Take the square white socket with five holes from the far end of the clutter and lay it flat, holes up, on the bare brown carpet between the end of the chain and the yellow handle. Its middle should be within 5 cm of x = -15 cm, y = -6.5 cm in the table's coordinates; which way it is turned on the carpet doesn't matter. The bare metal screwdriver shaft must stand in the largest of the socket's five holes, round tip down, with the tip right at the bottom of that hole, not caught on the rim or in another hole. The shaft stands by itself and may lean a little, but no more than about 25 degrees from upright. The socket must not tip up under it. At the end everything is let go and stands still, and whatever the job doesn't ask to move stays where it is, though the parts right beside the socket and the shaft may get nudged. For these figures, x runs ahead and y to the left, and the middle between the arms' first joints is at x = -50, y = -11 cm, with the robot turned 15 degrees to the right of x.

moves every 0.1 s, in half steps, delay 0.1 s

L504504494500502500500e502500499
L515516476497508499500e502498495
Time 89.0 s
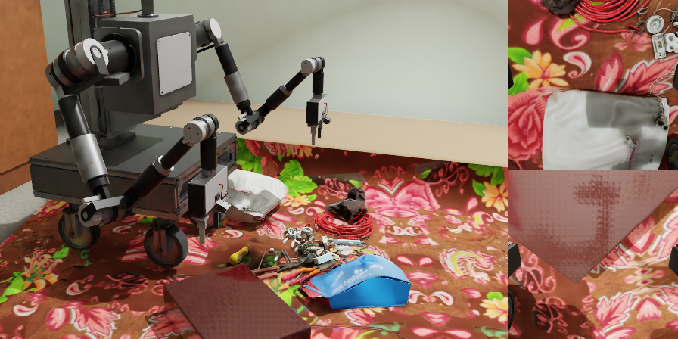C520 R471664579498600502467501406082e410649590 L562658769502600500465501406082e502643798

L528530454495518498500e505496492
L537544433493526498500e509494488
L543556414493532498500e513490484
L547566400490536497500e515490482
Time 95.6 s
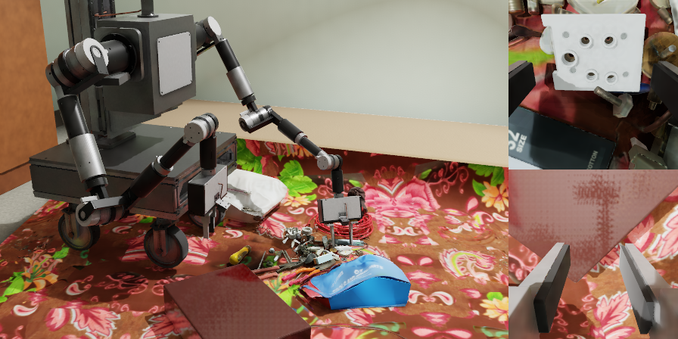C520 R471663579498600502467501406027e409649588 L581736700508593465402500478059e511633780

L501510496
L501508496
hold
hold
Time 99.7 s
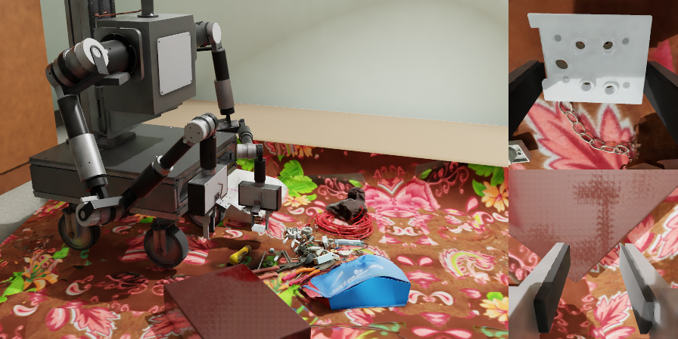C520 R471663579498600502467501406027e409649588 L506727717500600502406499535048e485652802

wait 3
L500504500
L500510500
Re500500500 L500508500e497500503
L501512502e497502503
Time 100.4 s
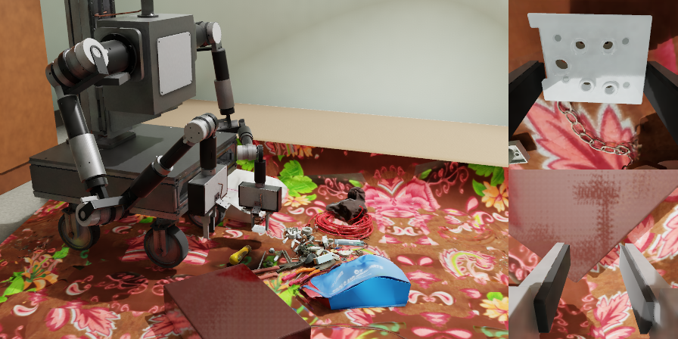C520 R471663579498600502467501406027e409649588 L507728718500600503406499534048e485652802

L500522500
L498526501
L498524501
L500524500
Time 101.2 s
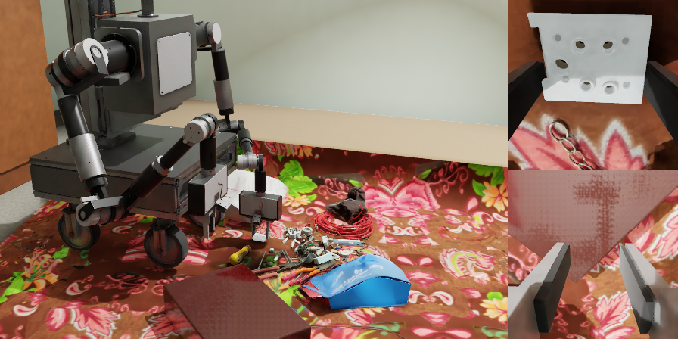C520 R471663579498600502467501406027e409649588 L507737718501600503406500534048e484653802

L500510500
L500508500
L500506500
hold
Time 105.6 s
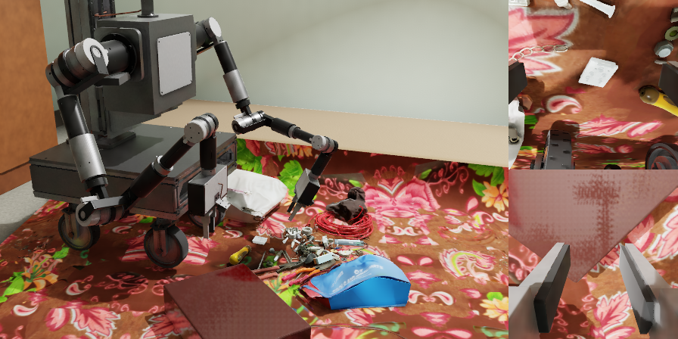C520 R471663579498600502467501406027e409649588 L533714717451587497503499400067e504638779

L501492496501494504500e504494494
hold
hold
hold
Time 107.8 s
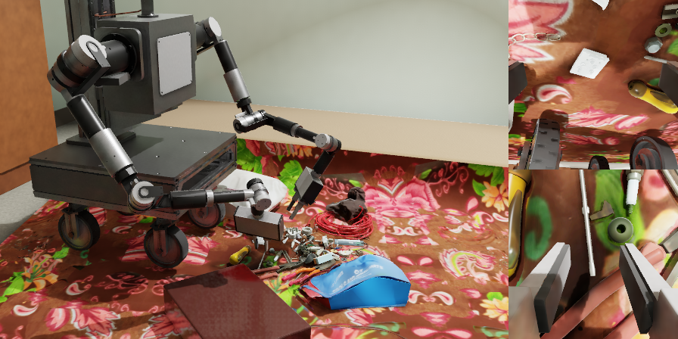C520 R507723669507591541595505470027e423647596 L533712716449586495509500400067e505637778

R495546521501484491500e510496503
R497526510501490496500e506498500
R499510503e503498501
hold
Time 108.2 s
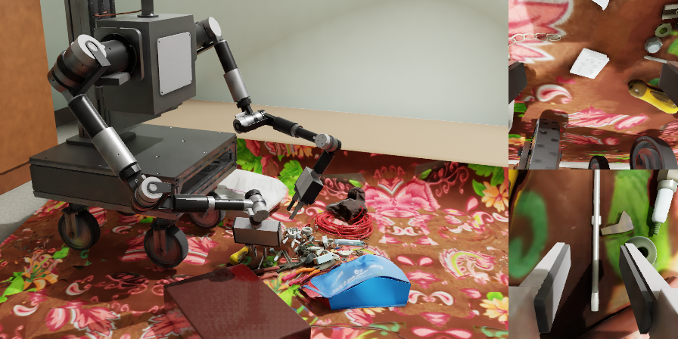C520 R506732673508591542598501480027e425647597 L533712716449586496509500400067e505637778

hold
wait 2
R499506503500502500494
R499512504500502500494
R498514505e485514529
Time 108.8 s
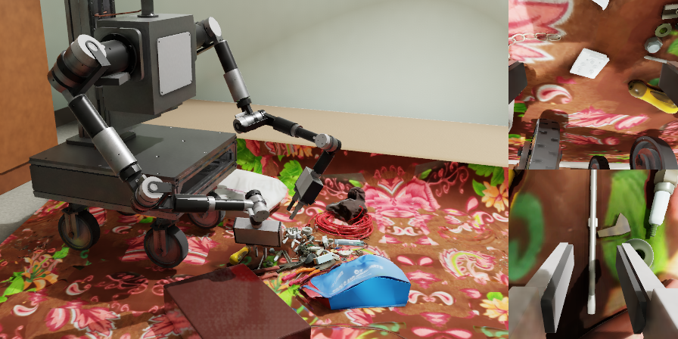C520 R507733674508590542598500479022e425647598 L533712716449586496509500400067e505637778

R498508505e482516532
R496508508500502500493
R500508506500502500493
R498508505
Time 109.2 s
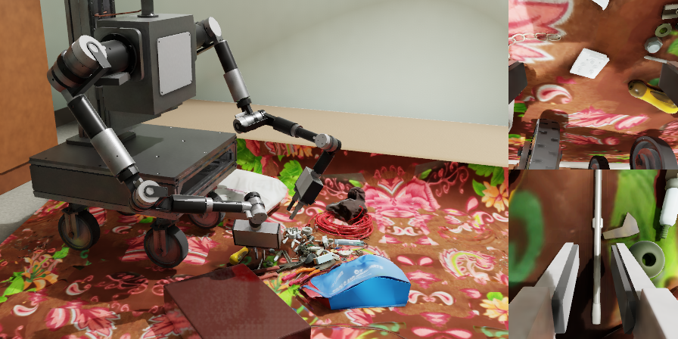C520 R506735675509591541598500479016e423649602 L533712716449586496509500400067e505637778

R499508504
R499508503e490508519
R498508501e490508519
R499506503
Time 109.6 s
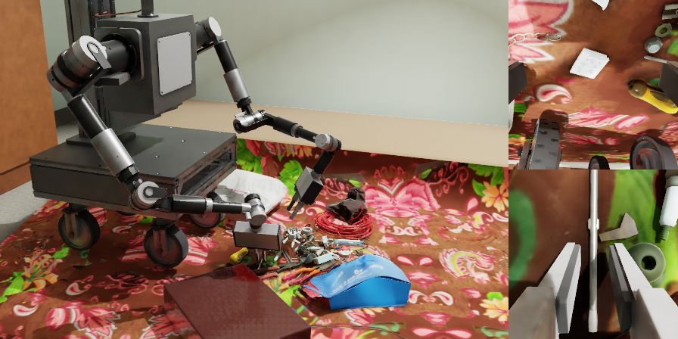C520 R506737675509591541598500479015e422650604 L533712716449586496509500400067e505637778

R500506500
R500506500
R500504500
R500504500
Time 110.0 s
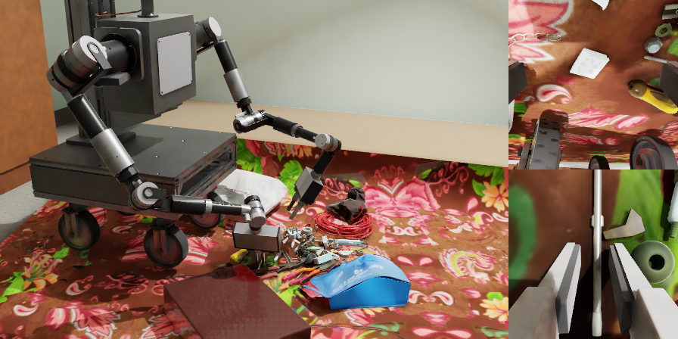C520 R506738675509591541598500479015e422650605 L533712716449586496509500400067e505637778

hold
R500504500
R500504500
R500504500
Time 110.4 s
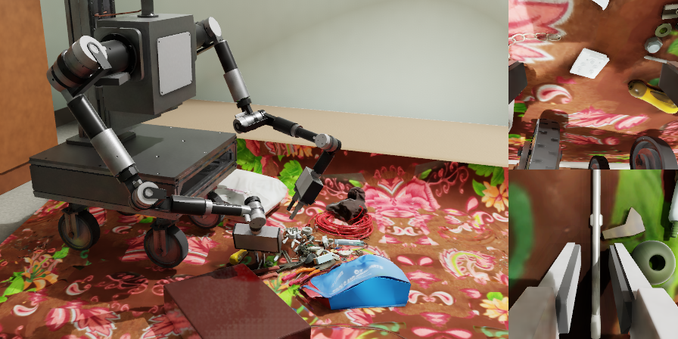C520 R506738675509591541598500479015e422650606 L533712716449586496509500400067e505637778

R498506501
R500506500
R500504500
R498504501e495504510
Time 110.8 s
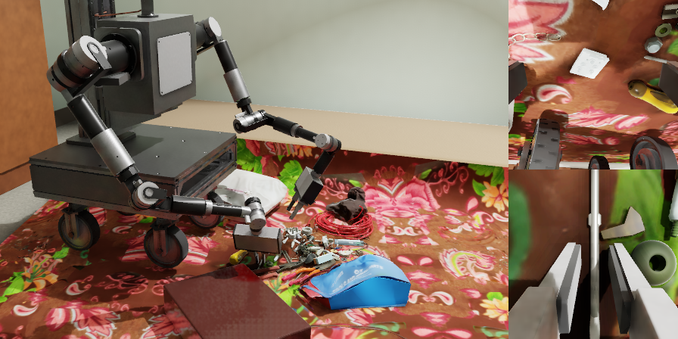C520 R507739675509591542598501478014e422650606 L533712716449586496509500400067e505637778

R500504500e495504510
hold
hold
hold
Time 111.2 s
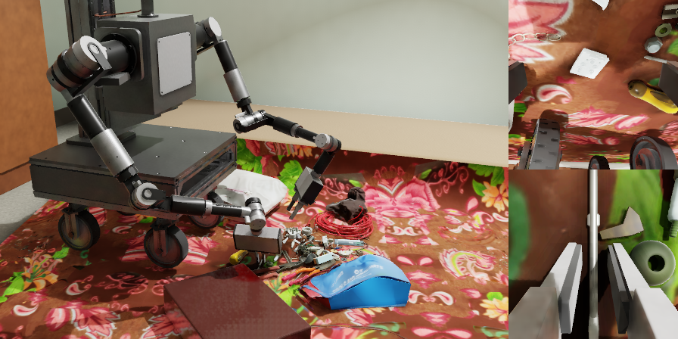C520 R507739675509590542598501478014e421650607 L533712716449586496509500400067e505637778

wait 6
R499502503500498500486
R498502501500500500486
R492506503
hold
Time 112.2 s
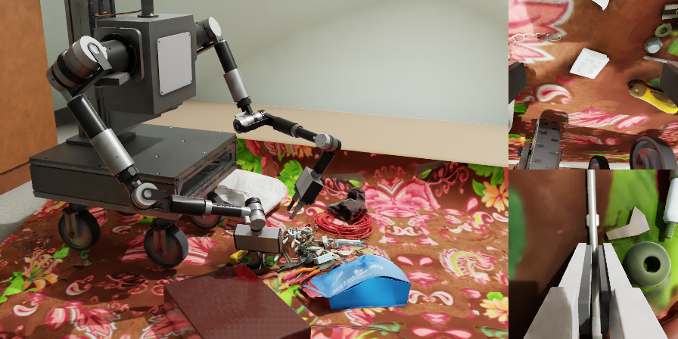C520 R507739675510590542598500478003e421650607 L533712716449586496509500400067e505637778

hold
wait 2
R499494498
R500490500
R502482499500502500498
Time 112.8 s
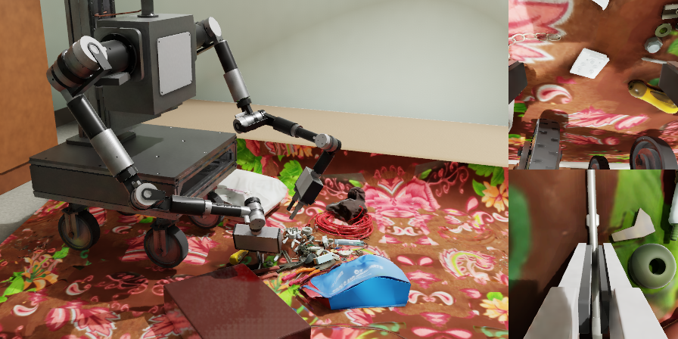C520 R506739675509591542598500479003e421650607 L533712716449586496509500400067e505637778

R500476500501506502498
R500474500503518508498
R502474499502528512498
R502474499503530514498
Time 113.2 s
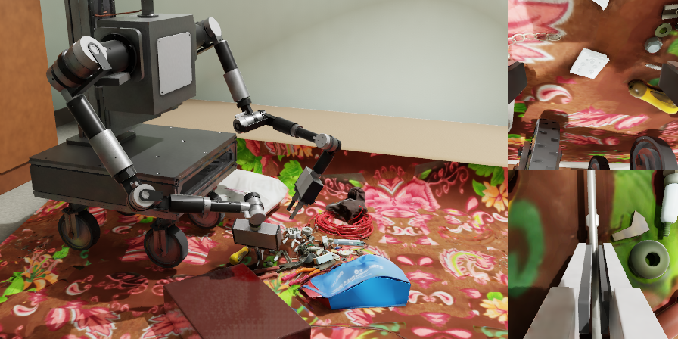C520 R506734675509591541595505470003e420651606 L533712716449586496509500400067e505637778

R501472502504532516498
R501474502503534514498
R501474502503534514498
R500474500505532515498
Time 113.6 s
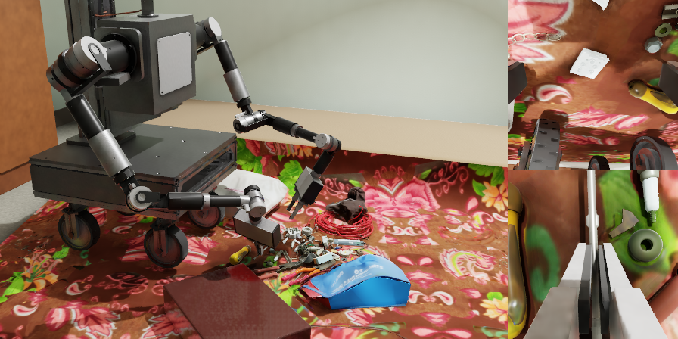C520 R506729675509591541583516447003e419651607 L533712716449586496509500400067e505637778

R502472499505532513498
R502474499503532514498
R501472502504534516498
R501472502504534516498
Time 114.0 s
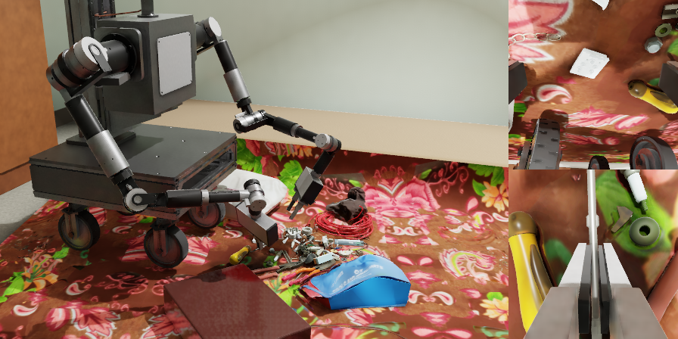C520 R506723674509591541562527426003e417652609 L533712716449586496509500400067e505637778

R501474502503532514498
R503478501503526509498
R501484502503520508498
R501492502502510506498
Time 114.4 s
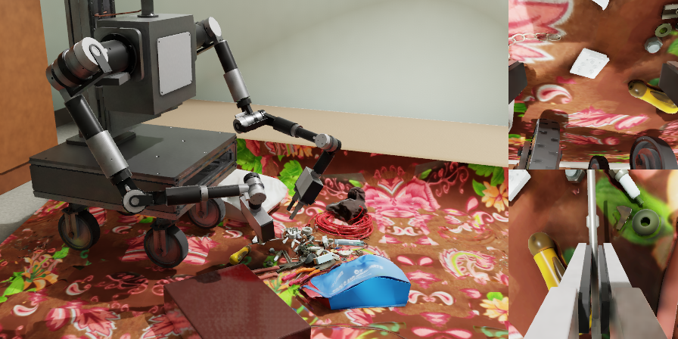C520 R506718674509591541545533417003e416652610 L533712716449586496509500400067e505637778

R501496502
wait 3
R499500504e500500500
R498502511504506505498e503500501
R494502524510512511498e505498502
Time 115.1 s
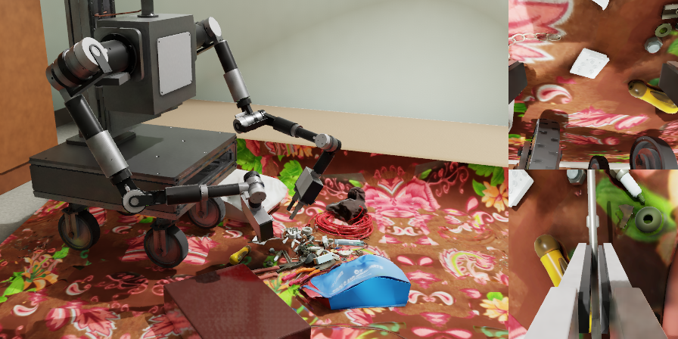C520 R506717676508590543540536416003e417652611 L533712716449586496509500400067e505637778

R490500536514518514498e505498502
R487500545516524520498e508498504
R485500552518526525498e513496506
R485498559522530530498e515496505
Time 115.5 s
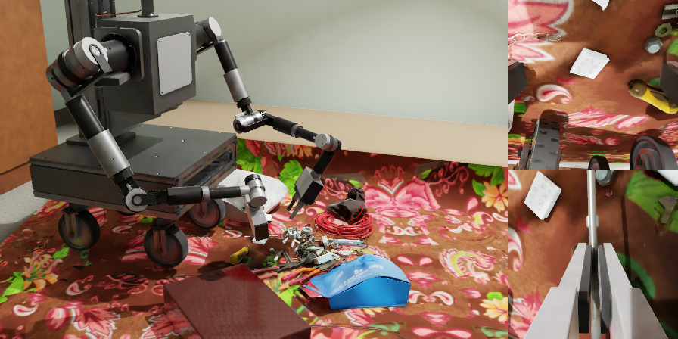C520 R503717684504586551522549416003e418652612 L533712716449586496509500400067e505637778

R485496559524536536498e515496505
R486496556521538541498e514496508
R489494557520540544498e516494509
R493490558521542546498e515494507
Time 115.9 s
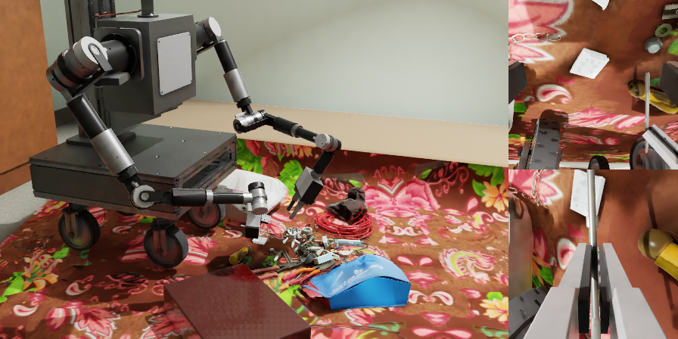C520 R500716699496574567477565427003e421651613 L533712716449586496509500400067e505637778

R495490551522542549498e515494507
R501490544521542552498e517494506
R505490538517542553498e517492506
R510490533515542554498e515494507
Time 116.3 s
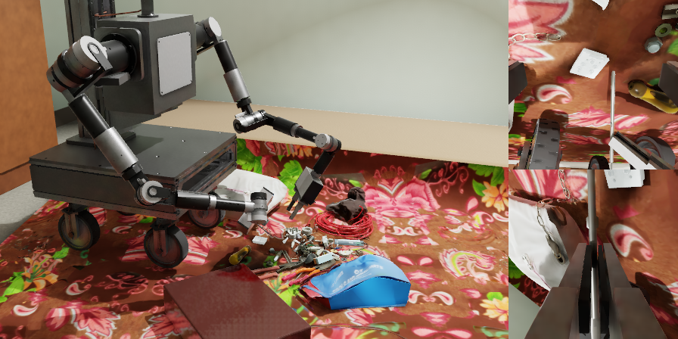C520 R500713709494560580431555453003e425649615 L533712716449586496509500400067e505637778

R514492527515540552498e515494507
R520494520514536550498e515492507
R523494515513536548498e515492507
R523496511510532545498e512494504
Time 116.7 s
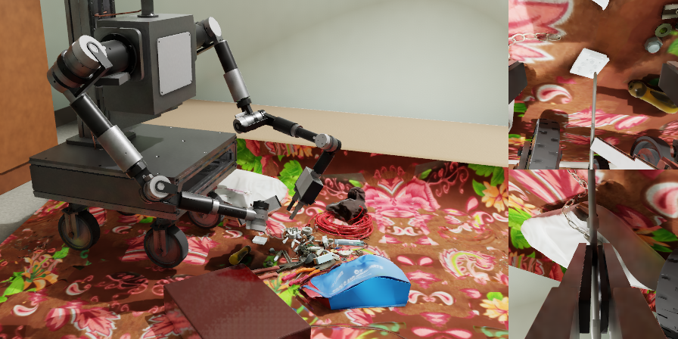C520 R503711714496550587407530479003e427648616 L533712716449586496509500400067e505637778

R521498505510528539498e513494506
R520498503508524533498e508496504
R517500500506520528498e508496504
R513500502504514518498e505496502
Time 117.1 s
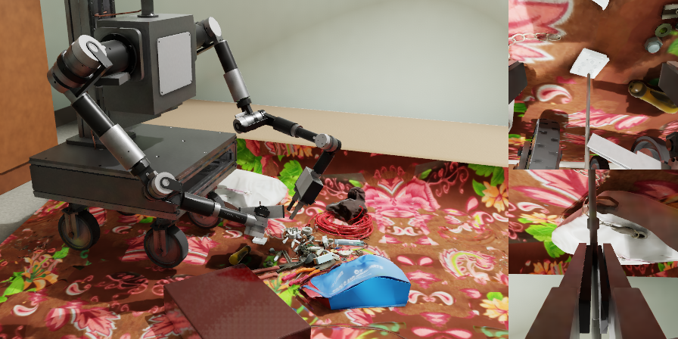C520 R508711715501543590400503500003e429647617 L533712716449586496509500400067e505637778

R508500499503508509498e505498502
Re503498503
hold
hold
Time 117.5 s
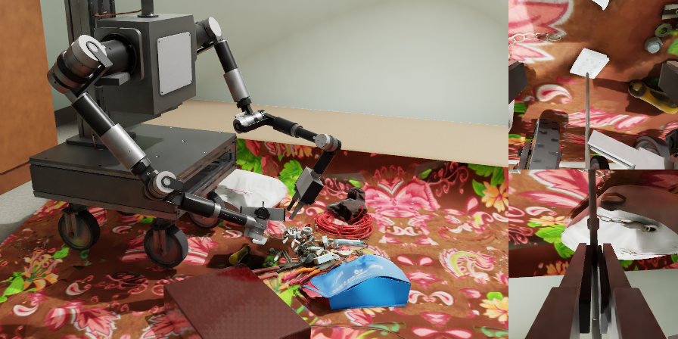C520 R509711715503542591400496505003e430647617 L533712716449586496509500400067e505637778

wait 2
R499502498
R501504497
R501504496
R501504496
R501504497e499500515
R499504498e498500518
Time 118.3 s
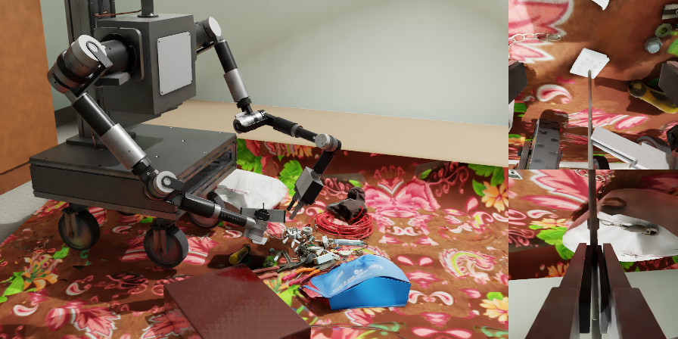C520 R510712714503542591400496505003e430647618 L533712716449586496509500400067e505637778

R501502497
R501502497
R500504500
R500504500
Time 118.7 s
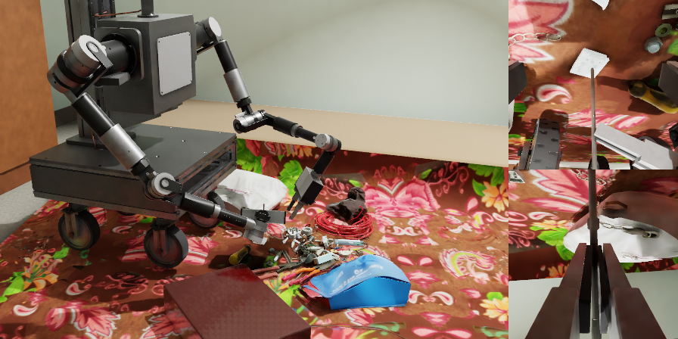C520 R509713713503542591400496506003e429647619 L533712716449586496509500400067e505637778

R500504500
R500504500
R500506500
R500506500
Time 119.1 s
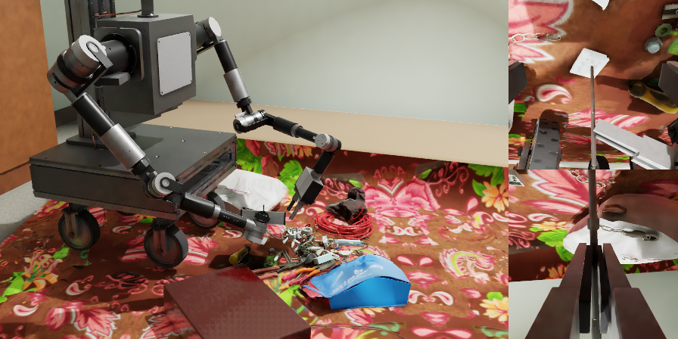C520 R509714713503542591400495505003e429647620 L533712716449586496509500400067e505637778

hold
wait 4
R501500497
R501502497
R501504497
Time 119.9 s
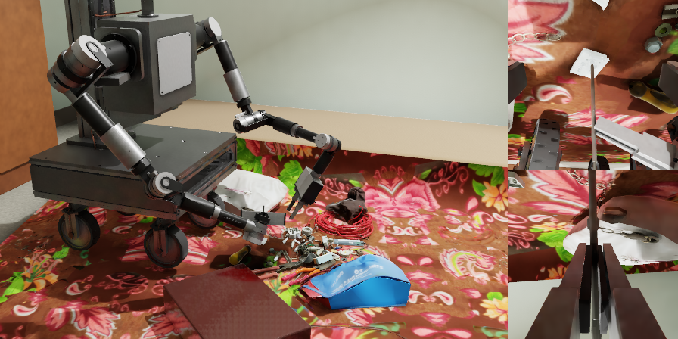C520 R509715713503542591400496505003e430647620 L533712716449586496509500400067e505637778

R500504500
R500504500
R500504500
R500506500
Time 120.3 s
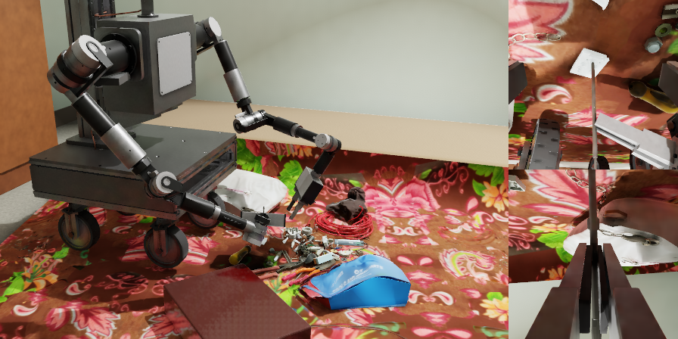C520 R509715713503542591400495505003e430647621 L533712716449586496509500400067e505637778

R500504500
R500504500
R502504499
hold
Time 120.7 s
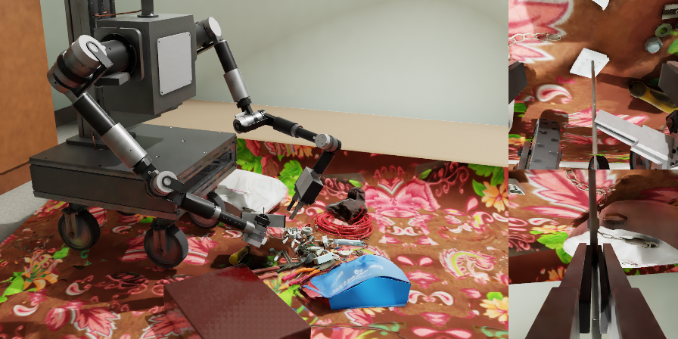C520 R509716713503542591400495505003e430647622 L533712716449586496509500400067e505637778

hold
hold
hold
R499504503496498501498
R498506507492498501498
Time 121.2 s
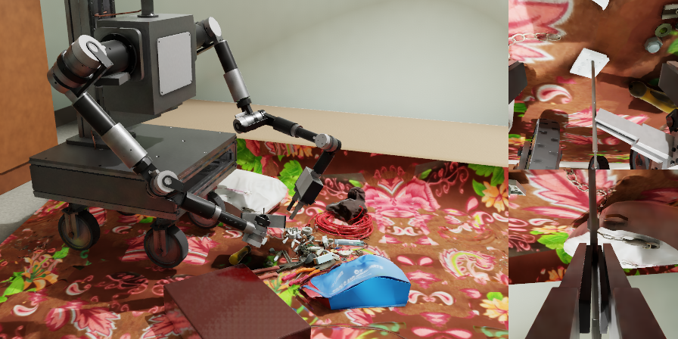C520 R510716713503543590400496505003e431647622 L533712716449586496509500400067e505637778

R501506508492500501498
R500506506494500500498
R499506504494500500498
Re499502496 Le499500498
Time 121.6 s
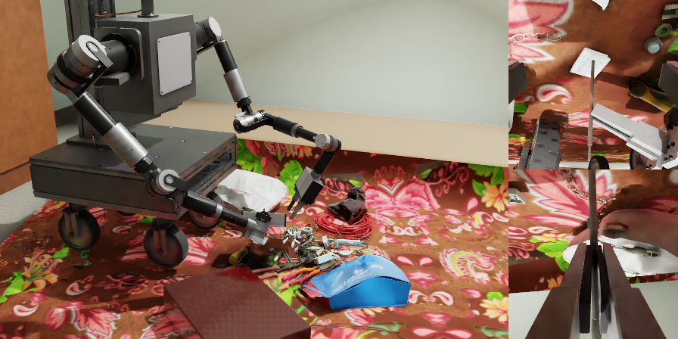C520 R510718714502547588400495505003e431646622 L533712716449586496509500400067e505637778

R499504503496500499498
R501504502
hold
R500500500500500500523
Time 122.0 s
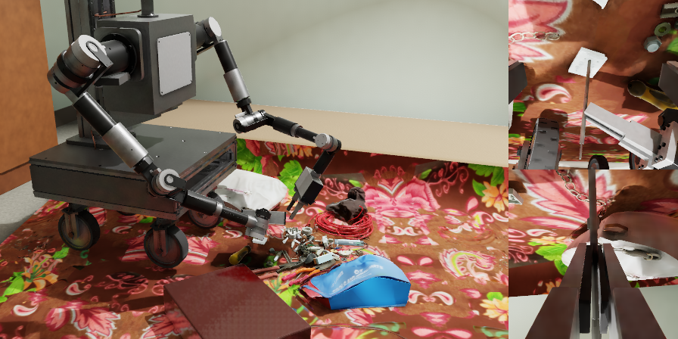C520 R509718715502549587400496505003e431646622 L533712716449586495509500400067e505637778

R500500500500500500523
R500502500500500500507
hold
hold
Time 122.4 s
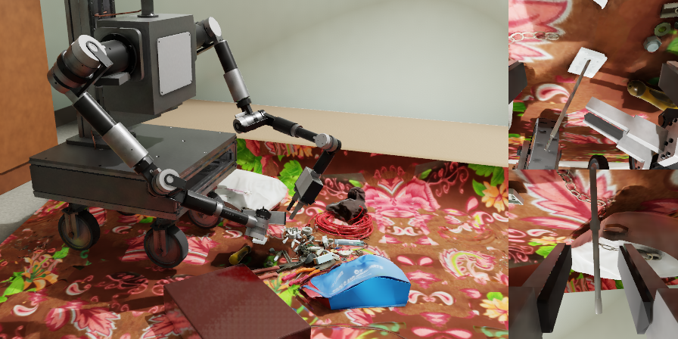C520 R510718715502549587400496505025e431646621 L533712716449586495509500400067e505637778

hold
R499492492500500500511
R499486485500500500512
R499484481500500500515
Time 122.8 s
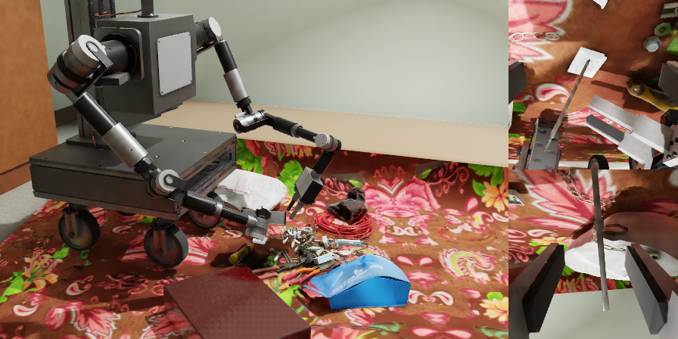C520 R510717714503549587400496505036e431647620 L533712716449586495509500400067e505637778

R499482481500500500512
R499484479498500501514e487506488
R501484478500500500511e486506490
R502482482502502499509
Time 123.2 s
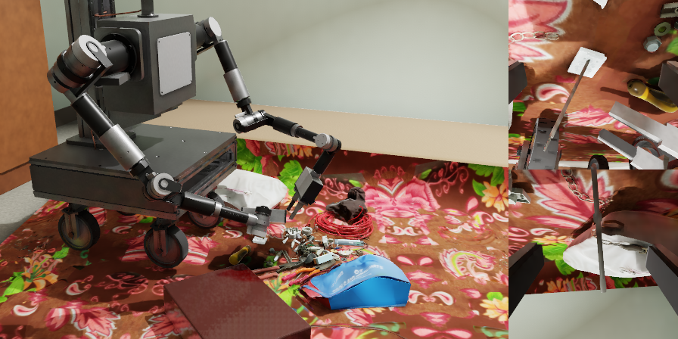C520 R510714710502550587400496505059e429648616 L533712716449586495509500400067e505637778

R499484481500502500506
R499484481
R499484481
R499484481
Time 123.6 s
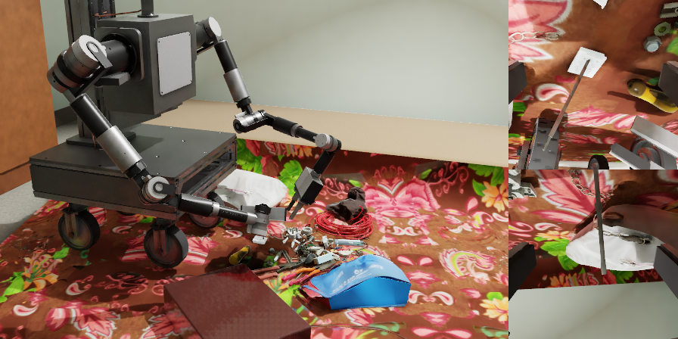C520 R509710706503550587400496506065e427648612 L533712716449586495509500400067e505637778

R499484481
R501484480
R501484480
R500490487
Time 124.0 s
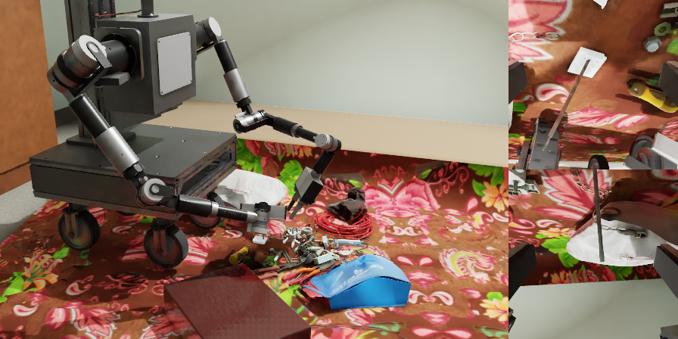C520 R509707702503550587400496506065e426648608 L533712716449586495509500400067e505637778

R501498496
hold
hold
hold
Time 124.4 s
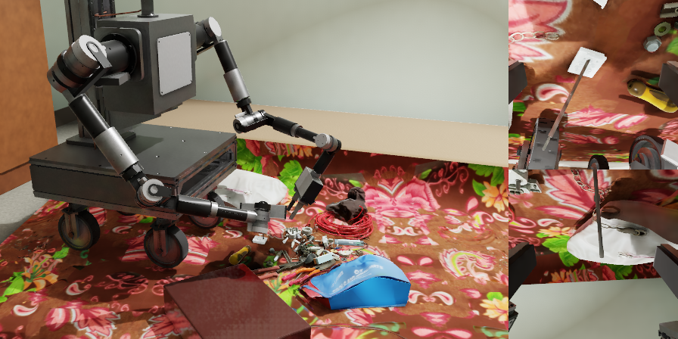C520 R509706702503550587400496506065e426648607 L533712716449586495509500400067e505637778

hold
hold
hold
hold
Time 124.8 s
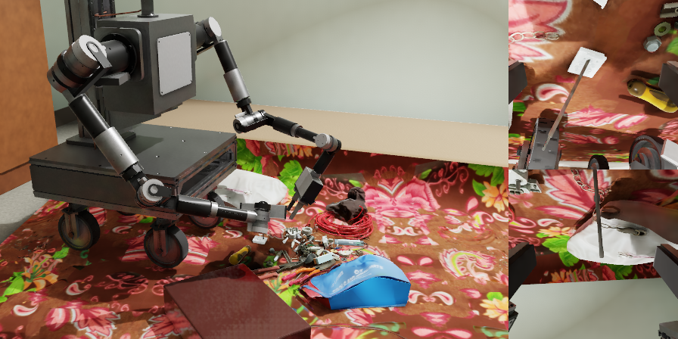C520 R509706702503550587400496506065e426648607 L533712716449586495509500400067e505637778

hold
hold
hold
hold
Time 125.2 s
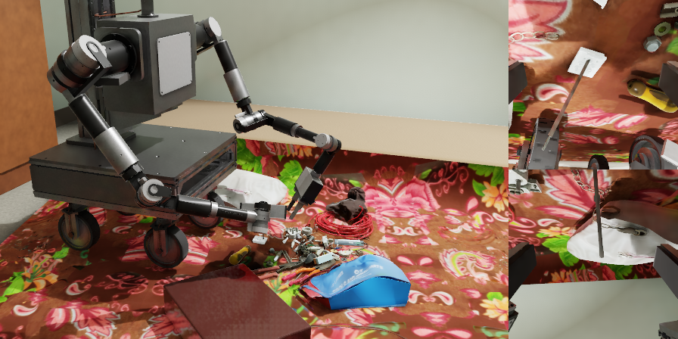C520 R509706702503550587400496506065e426648607 L533712716449586495509500400067e505637778

hold
hold
hold
hold
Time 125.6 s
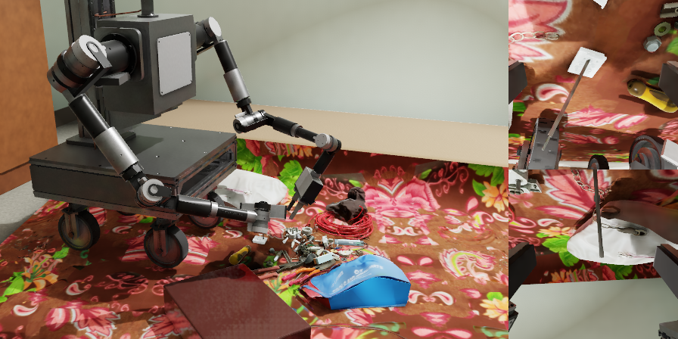C520 R509706702503550587400496506065e426648607 L533712716449586495509500400067e505637778

done
